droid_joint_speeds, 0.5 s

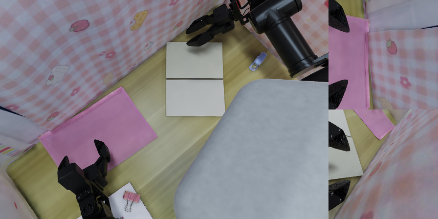R joints -11 -26 -11 -76 0 31 80, 459 -297 66, 36 78 -52, 69 -60 -41, 60. L joints 33 11 3 -139 9 46 -3, 381 220 101, 81 -14 -57, -17 -99 0, 92. Camera 167 58 886, 17 -14 -97, -64 -77 0

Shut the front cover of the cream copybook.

[-0.07, 0.00, 0.04, 0.14, 0.01, -0.07, 0.01, 0.35, 0.00, 0.00, 0.00, 0.00, 0.00, 0.00, 0.00, 0.00]
